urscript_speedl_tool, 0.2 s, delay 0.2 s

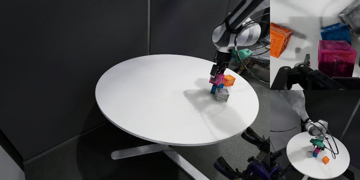R 456 450 753, 0 100 0, -78 0 -62, 88. Camera 533, -2 56 83, 100 4 0

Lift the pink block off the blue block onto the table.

speedl(in_tool([0.000, 0.000, 0.004, 0.00, 0.00, 0.05]), a=5)
rq_move(129)
